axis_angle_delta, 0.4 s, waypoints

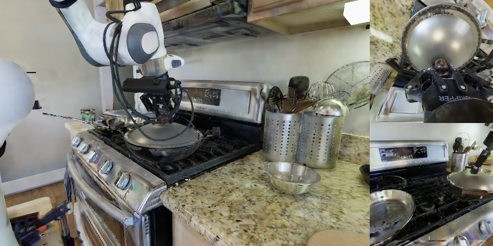R 476 114 163, 32 20 -92, -50 87 1, 42. Camera 93 -455 297, 62 75 -21, 77 -64 0

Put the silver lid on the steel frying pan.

position: 0.3 0.7 3.7; rotation: -0.91 -0.40 0.13 0.5; gripper: 0.1
